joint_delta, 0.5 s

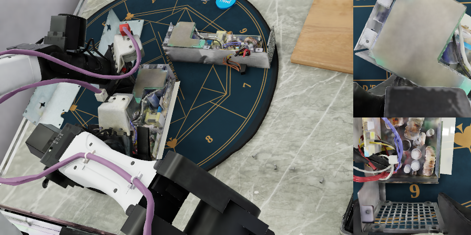R joints 69 138 118 -56 32 66, 237 153 33, 57 1 -82, 0 -100 -1, 67. L joints -6 110 71 -24 31 50, 415 196 35, 33 -56 -76, -89 -46 -5, 0. Camera 5 -206 701, 42 36 -83, 19 -93 -31

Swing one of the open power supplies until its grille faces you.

R516535571417511562487 L496516533442569550500
